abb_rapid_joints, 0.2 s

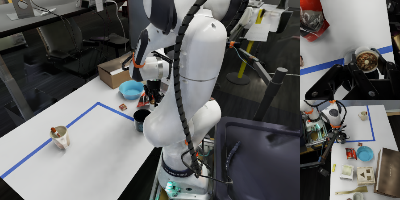R joints -50 -5 -14 -157 -2 153 -120, 353 179 142, 0 0 -100, -54 -84 0, 42. Camera -412 -4 797, 75 20 -63, 26 -97 0
MoveAbsJ [-49.6,-5.2,-13.8,-157.0,-1.7,152.9,-119.6], vmax, fine, tool0;
g_MoveTo 41.7;

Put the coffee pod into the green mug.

MoveAbsJ [-44.5,-11.7,-10.3,-161.6,-3.5,151.2,-123.4], vmax, fine, tool0;
g_MoveTo 1.2;
